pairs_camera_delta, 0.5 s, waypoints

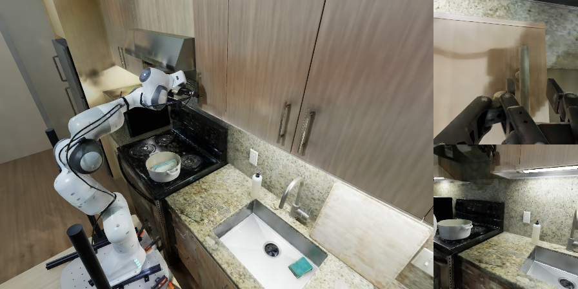R -124 -279 1207, 54 7 84, -77 -34 53, 40. Camera 1108, 0 -84 -54

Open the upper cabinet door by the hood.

position x=+19 y=-2 z=+24 rotation rx=+0.4 ry=+1.1 rz=+0.2 grip=-40
